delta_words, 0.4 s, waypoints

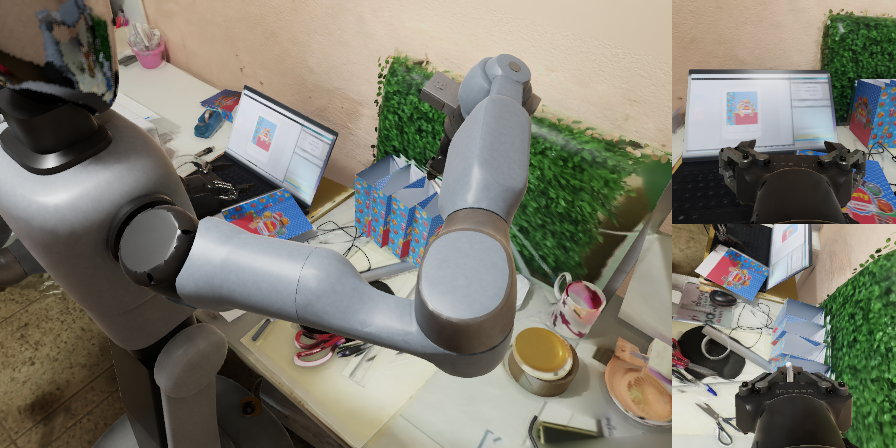R 185 627 739, -12 89 44, 60 -28 75, 8. L -239 823 978, 74 27 62, 65 0 -76, 103. Camera 957, 0 72 70, 100 0 0

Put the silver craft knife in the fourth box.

R right 42 up 7 away 110 tipaway 3 cw 12 tipleft 25 close 8
